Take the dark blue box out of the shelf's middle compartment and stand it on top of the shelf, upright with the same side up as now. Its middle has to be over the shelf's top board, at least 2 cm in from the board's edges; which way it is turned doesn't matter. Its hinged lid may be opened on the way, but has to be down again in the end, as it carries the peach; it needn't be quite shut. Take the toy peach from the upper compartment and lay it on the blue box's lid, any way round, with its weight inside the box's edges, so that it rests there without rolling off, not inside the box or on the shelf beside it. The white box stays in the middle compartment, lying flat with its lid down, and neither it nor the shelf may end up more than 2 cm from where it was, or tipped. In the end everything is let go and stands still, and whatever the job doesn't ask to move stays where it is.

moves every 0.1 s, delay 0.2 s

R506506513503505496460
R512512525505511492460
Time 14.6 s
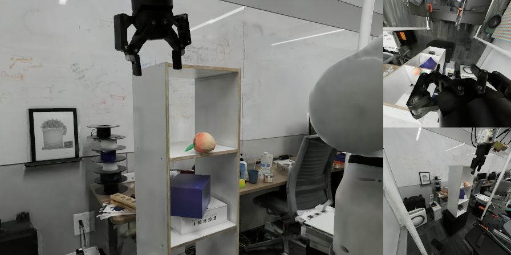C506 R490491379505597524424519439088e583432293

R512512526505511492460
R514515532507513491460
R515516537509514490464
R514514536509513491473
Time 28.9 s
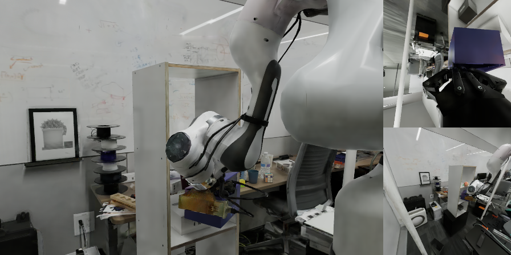C506 R533578455540559570413501549005e562439379

R534478451503510499495
R527478463504507499495
R526466461504507499495
R528456456504509499495
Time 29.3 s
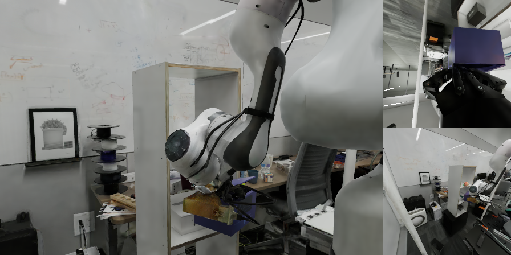C506 R540577441548560564419502558005e560433370

R523436464505510499495
R519418475506508498495
R516429489506503497495
R514422497508501496495
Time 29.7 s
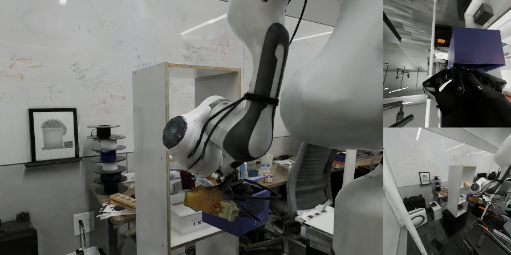C506 R543567430554563556427502568005e556426351

R515419497507501495495
R514414495505501496495
R512409495504500496495
R512408495504499497495
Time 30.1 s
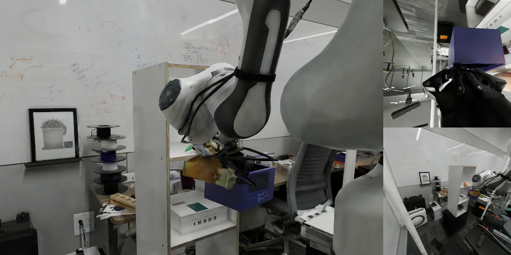C506 R544546430556561556429500571005e552424322

R513410494504498497495
R516412492503498496495
R517414492502498495495
R516415493501498495495e524526449
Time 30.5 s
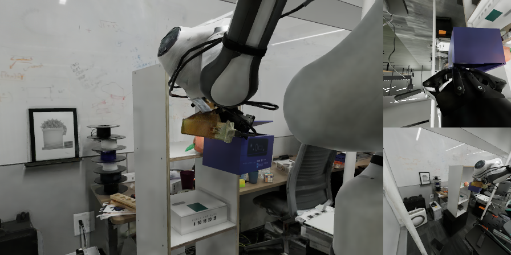C506 R543520430554560559428497569005e558428298

R515415494501497495495e520524459
R514416495500497495495
R514417495500496495495
R513418496499496495495
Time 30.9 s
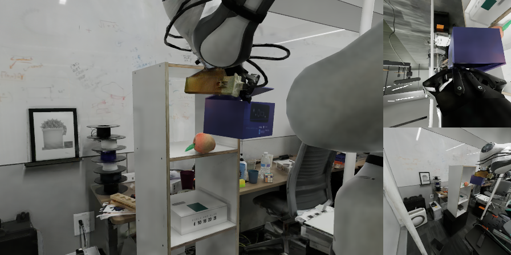C506 R544495430551559562425496565005e565435285

R513419496499495495495
R511420499499494496495
R510421502498493496495
R504425513498490496495
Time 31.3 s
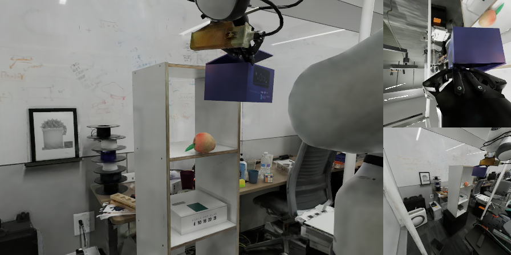C506 R545471430547558567419496559005e571438280

R499428523498488496495
R493447534498487496495
R487464543497487496495
R483478549497486496495
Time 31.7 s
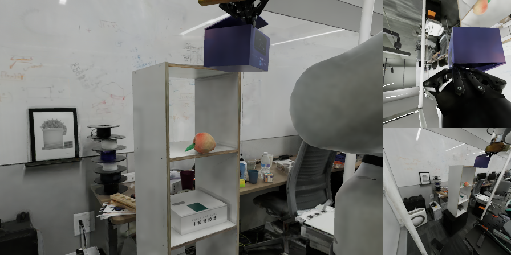C506 R546448433538556574412496548005e575438281

R486489541497490496495
R485494542498491497495
R483497544498491497495
R480497548499490497495
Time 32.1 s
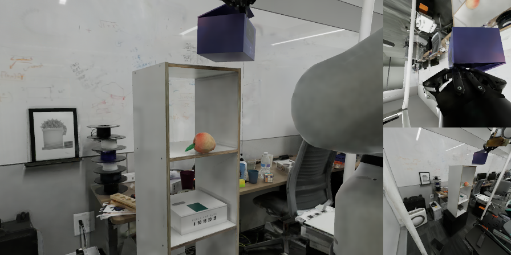C506 R541442444528557577407497536005e576433289

R484499542499492496495
R483500544499493496495
R481499546499493496495
R478499550499493496495
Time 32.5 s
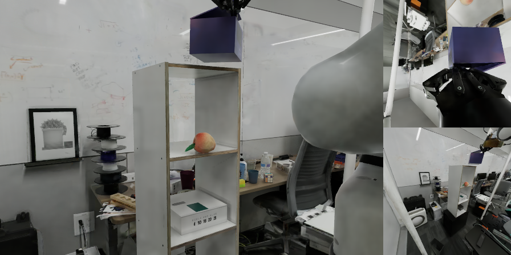C506 R536441454520557579404497527005e575428298

R483499543499495496495
R481501544499497497495
R479502546499498497495
R476502549499498497495
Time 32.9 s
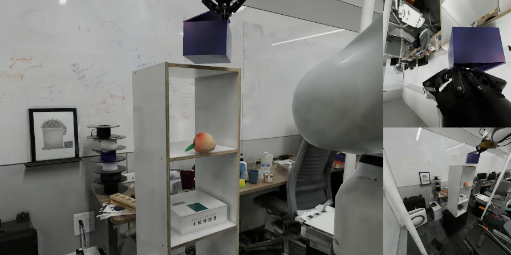C506 R531441465515557580402497521005e572425308

R482503539500498496495
R483508537500499496495
R485511532500500496495
R487512530500501496495
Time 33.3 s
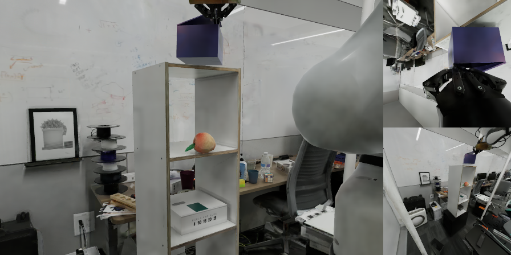C506 R525441474513558580402497518005e569423317

R489511528501501496495
R493512523502502496495
R496513519502502497495
R499513514502502497495
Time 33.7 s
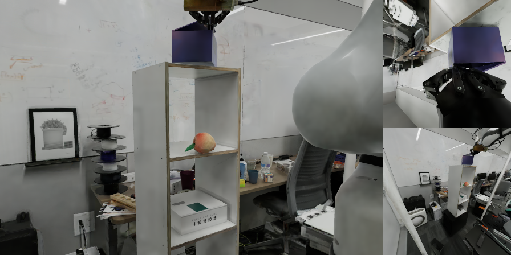C506 R521445480512559580401498517005e567422323

R501513512502503497495
R503515511501503497495
R503517511501503497495
R503519510501503497495
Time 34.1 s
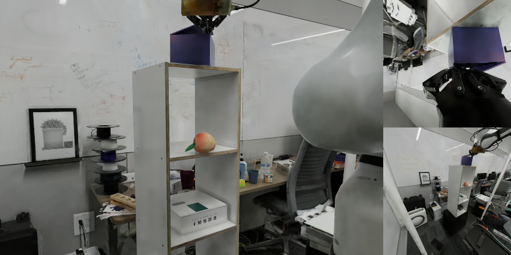C506 R520446481512558580401498517005e566422325

R503519510500503497495
R504518508500502497495
R504518508500502498495
R504518508500502498495
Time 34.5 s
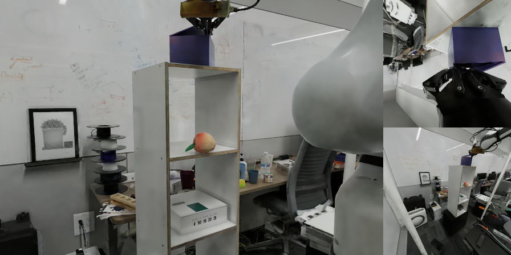C506 R519446482513557581401498517005e566422325

R504518507500502497495
R505518507499503497495
R505518506499503497495
R505518505499502498495
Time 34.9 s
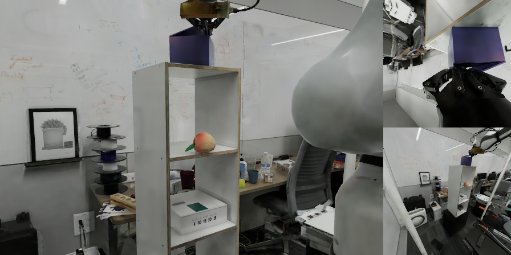C506 R519446483513557581401498517005e566422326

R505518505498502498495
R502509503499501499495
R500501500500500500495
R500501500500500500525
R500501500500500500525
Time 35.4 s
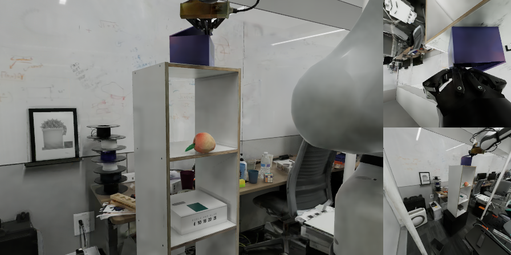C506 R519446483513556582401498517005e566422326

R500502500500500500523
R501502499500501500514
R502503499499501500506
R502503499
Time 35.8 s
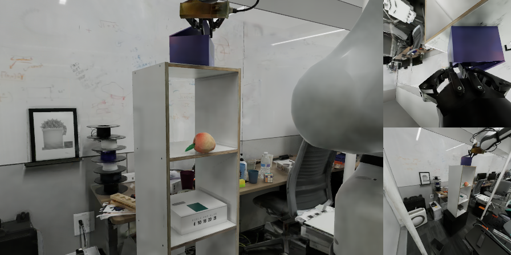C506 R519446483512556582401497517030e566422326

R502503499
R501503499
R500503499
R500502499
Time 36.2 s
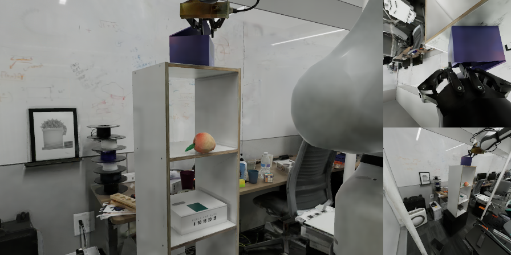C506 R519446483513556582401497517030e566422326

R501502499
hold
R500494491
R498487481
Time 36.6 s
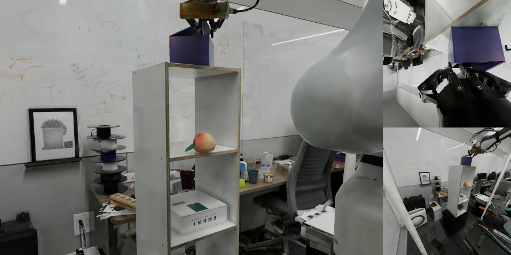C506 R519446483512556582402497517030e566422325

R496482468501499497500
R495478457502497496500
R497483460502497496500
R501492455499494497540
R504500452495491498540
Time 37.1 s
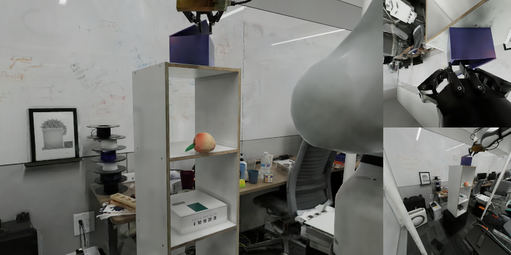C506 R516441475513555583401498517030e567422319

R505503456494491498540
R511516467494488499540
R515529478494486499537
R519542486494483499528
